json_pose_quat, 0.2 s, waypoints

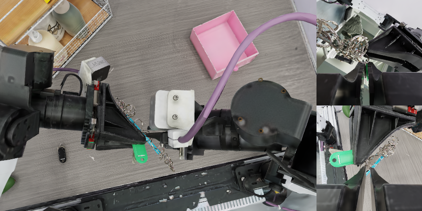R 173 10 358, 24 89 -38, 97 -26 -1, 10. L 169 38 361, -25 -90 -36, 34 -43 84, 4. Camera 141 5 764, 18 -4 -98, -22 -98 0
{"right": {"position": [0.173, 0.010, 0.358], "rotation": [0.342, -0.661, -0.503, -0.439], "gripper": 0.010}, "left": {"position": [0.169, 0.038, 0.361], "rotation": [0.530, 0.820, 0.079, -0.203], "gripper": 0.004}}

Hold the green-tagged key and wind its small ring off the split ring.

{"right": {"position": [0.169, 0.012, 0.358], "rotation": [0.336, -0.668, -0.507, -0.429]}, "left": {"position": [0.169, 0.039, 0.360], "rotation": [0.568, 0.808, -0.013, -0.157], "gripper": 0.000}}
